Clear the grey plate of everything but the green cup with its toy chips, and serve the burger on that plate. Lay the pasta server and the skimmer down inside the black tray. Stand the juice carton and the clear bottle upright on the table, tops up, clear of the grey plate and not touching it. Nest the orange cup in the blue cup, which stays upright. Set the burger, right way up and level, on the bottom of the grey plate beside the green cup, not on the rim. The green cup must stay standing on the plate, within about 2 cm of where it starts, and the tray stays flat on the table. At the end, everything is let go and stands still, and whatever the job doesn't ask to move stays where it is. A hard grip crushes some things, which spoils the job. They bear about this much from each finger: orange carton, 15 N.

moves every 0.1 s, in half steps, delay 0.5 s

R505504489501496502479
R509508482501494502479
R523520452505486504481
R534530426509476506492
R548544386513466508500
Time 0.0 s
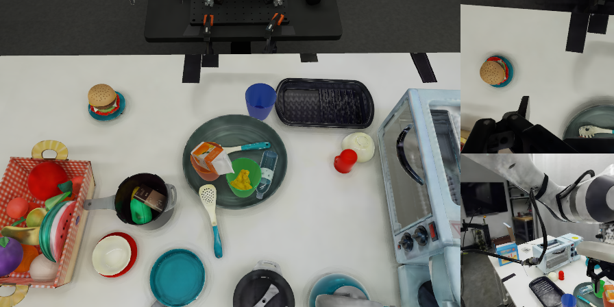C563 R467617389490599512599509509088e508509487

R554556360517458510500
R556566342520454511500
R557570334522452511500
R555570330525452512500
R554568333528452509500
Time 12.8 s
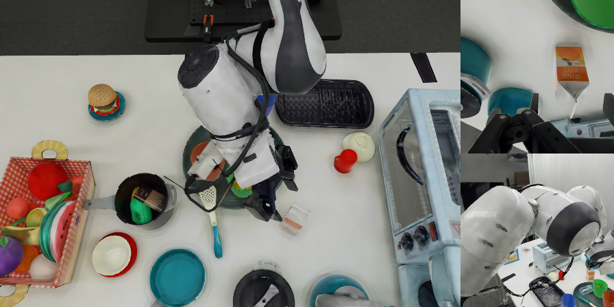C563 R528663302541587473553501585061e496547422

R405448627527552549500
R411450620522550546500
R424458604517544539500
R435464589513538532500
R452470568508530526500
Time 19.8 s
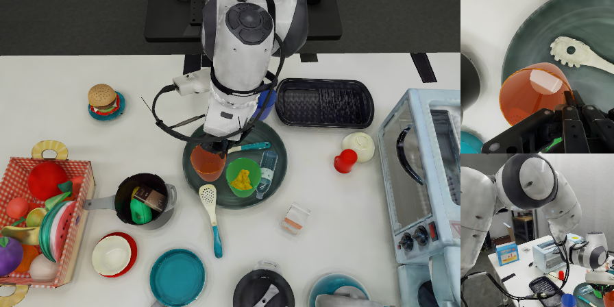C563 R497672334486599491586517548003e512533430

R599428618501538497497
R609434639501544497497
R606442648499546498497
R599448650500548500497
R585460636498542501497
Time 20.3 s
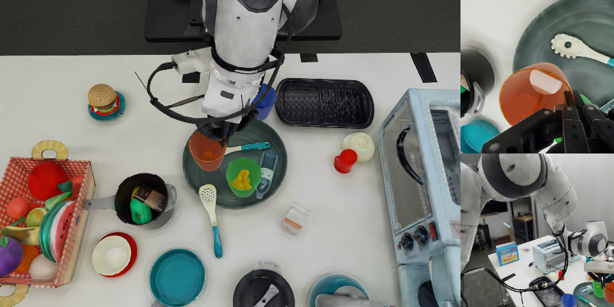C563 R502656338486599492591516539003e513525441

R574468621497538499497
R558486594497530499497
R543502572500524500497
R525514543500514500497
R514522524500508500497
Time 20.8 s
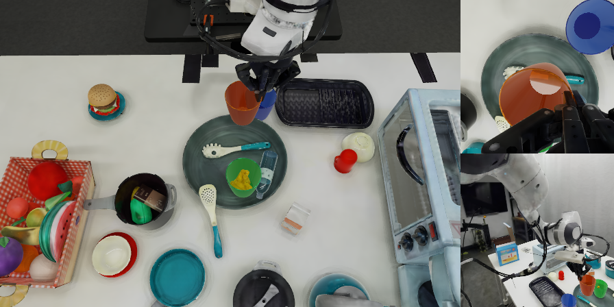C563 R521647360485599496598516514003e516515457

R508518509
R509512499
R511508492
R510506490
R510506490
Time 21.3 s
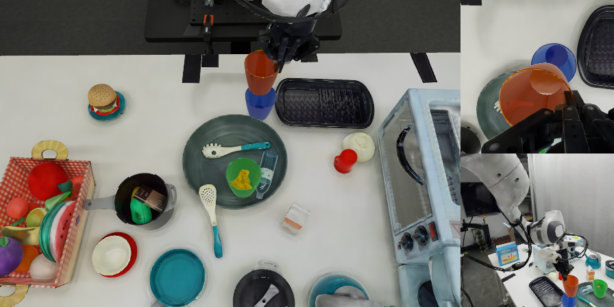C563 R528647373484599498599516500003e516512467

R510506490
R510506493
R508506494
R504506495
R499506496
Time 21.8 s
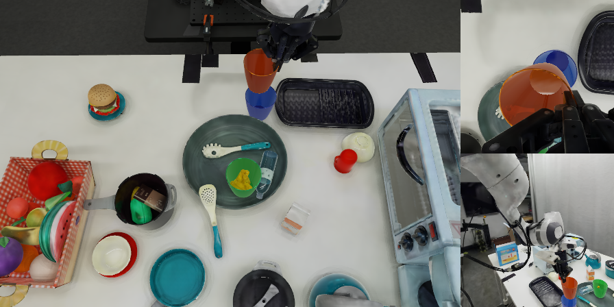C563 R528648374484599498599516499003e516512467

R498504497
R498502497
hold
R501498497
R501498497
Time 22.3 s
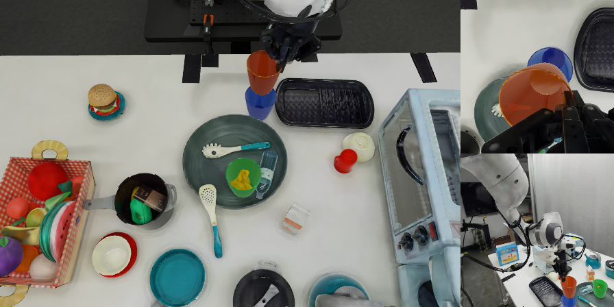C563 R529648373484599497599516499003e516512467

R501498497
hold
hold
hold
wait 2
R500512500
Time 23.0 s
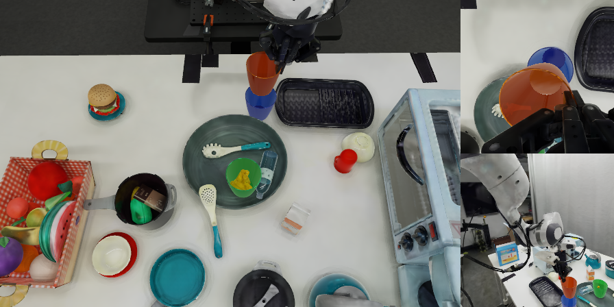C563 R529648373484599497599516499003e517512465

R500524500
R502556499
R501582497
R502594499
R501594502
R501576502
R500558500
R501538497
R501526494
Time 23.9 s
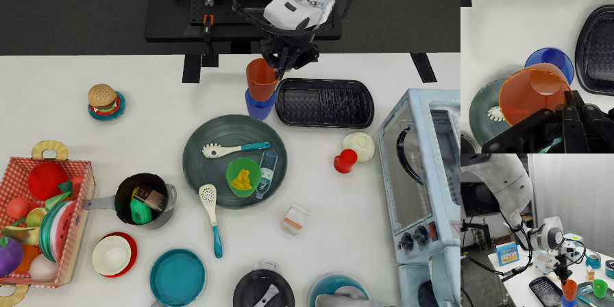C563 R529657372484599497599516499003e518514460

R501514494
R502506496
R502502496
hold
hold
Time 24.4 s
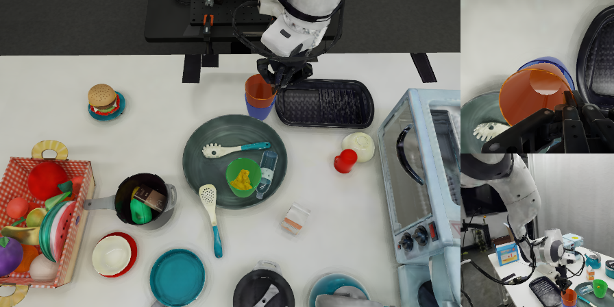C563 R529669373484599498599516500003e520518451

hold
hold
hold
hold
hold
hold
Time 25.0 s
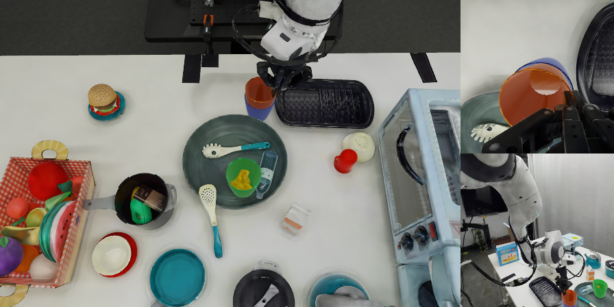C563 R529669373484599497599516499003e521519450

R499500503502500499527
R499500503502500499527
R499500503502500499525
R499500503502500499515
R502486503502500499505
R502474503
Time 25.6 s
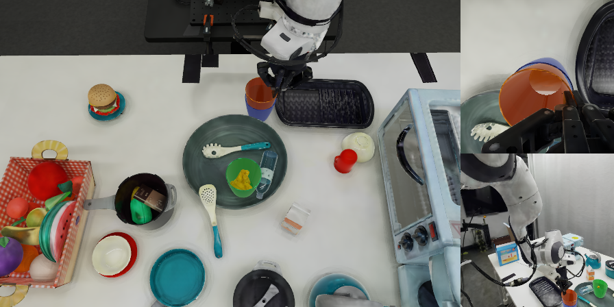C563 R529670372484599497599516499011e521519450

R504454499
R505436497
R492430471503498498510
R478432447504494495510
R454450405507492493508
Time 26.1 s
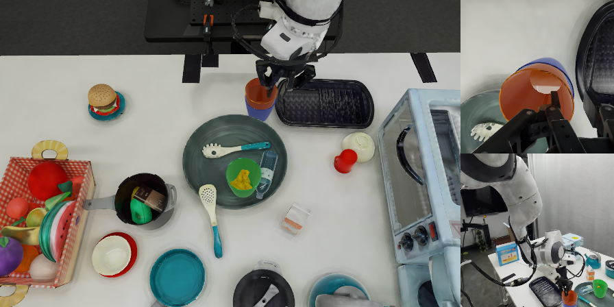C563 R529669372484599497599516499031e520519451

R434468373509492492500
R420490346509490492500
R418510330510490490500
R421526323509488489500
R428532319511488488500
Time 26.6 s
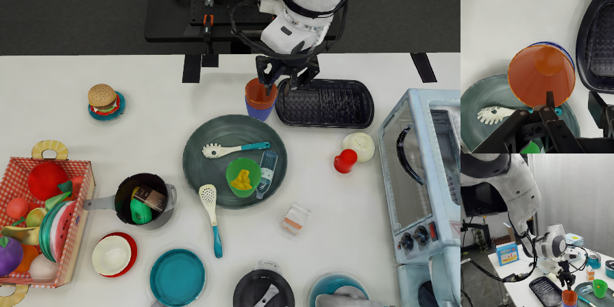C563 R527660365486599495599514499040e519519451

R430530315510488486500
R433528313510488486500
R438524319509488484500
R442522329507488485500
R455518351506490484500
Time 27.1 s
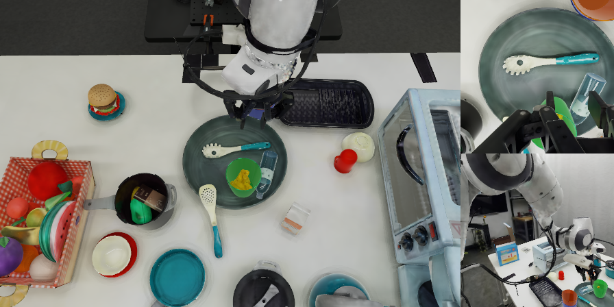C563 R510658337490599496599510504040e515528438

R464516371504490485500
R479510403503492486500
R487506426502494489500
R499500452502496489500
R506496469502496489500
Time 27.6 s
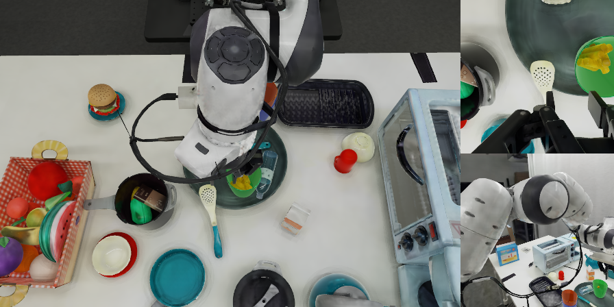C563 R495662308494600499599506509040e509547420

R509492482502496489500
R508490490503496491500
R507488493502496492500
R507490495502496492500
R505492497502498492500
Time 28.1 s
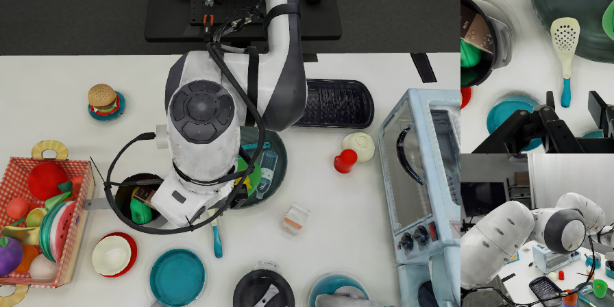C563 R491664296496600499599504511040e505563412

R502496499
hold
hold
hold
hold
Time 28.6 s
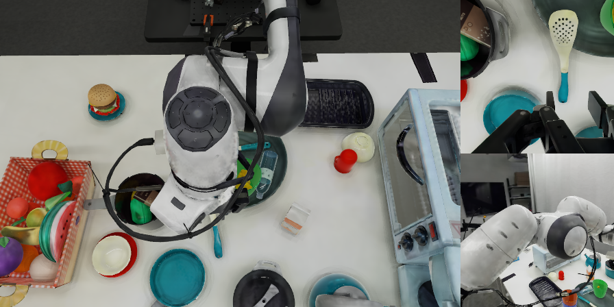C563 R492663295499600500599501512040e505566411

hold
hold
hold
hold
hold
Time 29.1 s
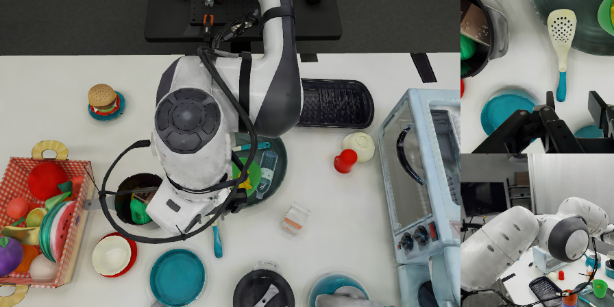C563 R492663295501600500599499513040e504568410

R501512502
R501526502
R503564501499498503500
R504598499
R504612495
R503614491
R500590486
R497568482494498502500
R496544481494498502500
R496530481494498502500
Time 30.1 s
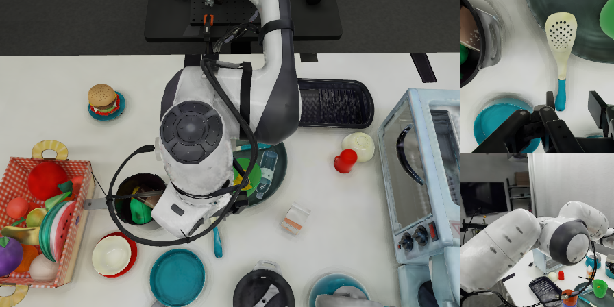C563 R493673296501600502599499513040e504572409

R496516481494498502500
R496510483494498502500
R497506485494498502500
R496504488494498502500
R496504488494498502500
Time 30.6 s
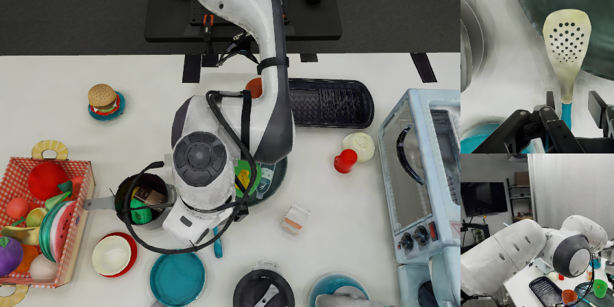C563 R494687297501600503599499513040e504580408

R496504488
R497506492
R497506495
R499504498499500503460
R497502499501500502460
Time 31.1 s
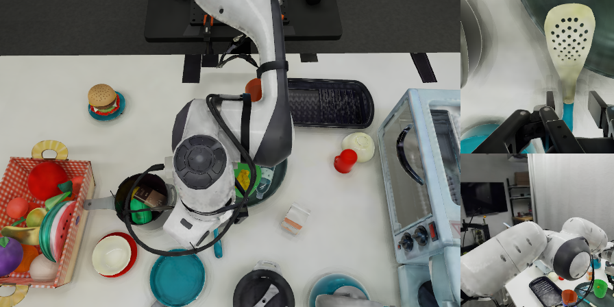C563 R493687296501600501599499514040e504582408

R498500501501500502464
R497498499501500502474
R497498499501500502483
R498498501501500502490
R498500501501500502490
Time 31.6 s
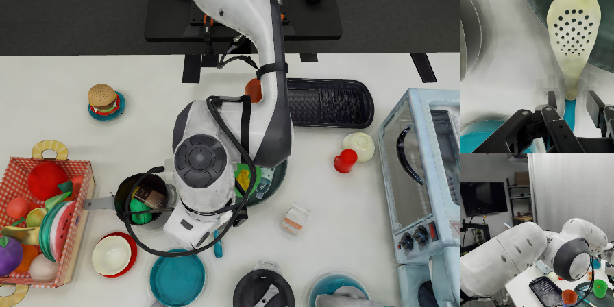C563 R493688295501600500599499514027e504582408

R499500503501500502490
hold
R499488503
R501474504
R501452509
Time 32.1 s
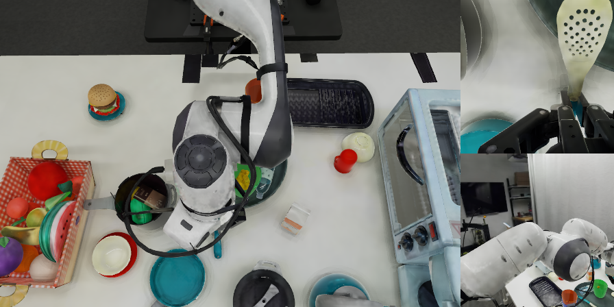C563 R493688294500600500599500514011e504582408

R503432515
R505398525
R510372539
R522362560506494498490
R535364578508488497490
R561386606508474494490
R583408627506462491490
R604440647505450489490
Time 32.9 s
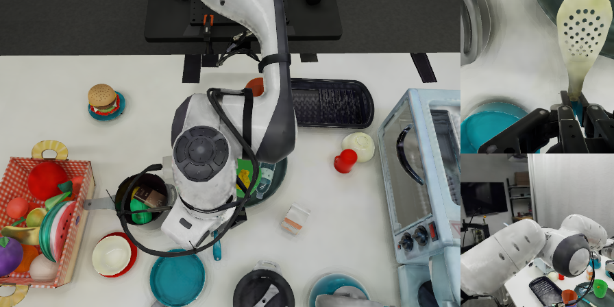C563 R493678292500600497599501515011e505575409

R617462658501442487490
R621478664498438487490
R621486667497436485490
R619486668494436485490
R617484665491436484490
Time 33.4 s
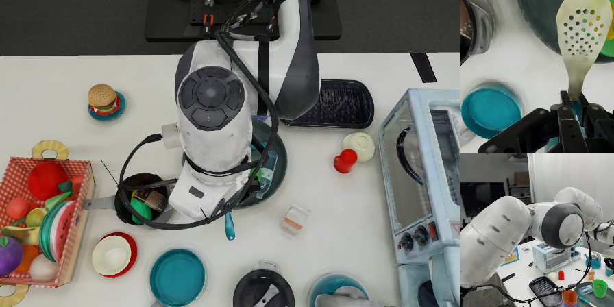C563 R503659301503600499595498530011e507555416

R616482663490438482490
R615482661489438484490
R614482660487438485490
R610484658485438486490
R608486656485438486490
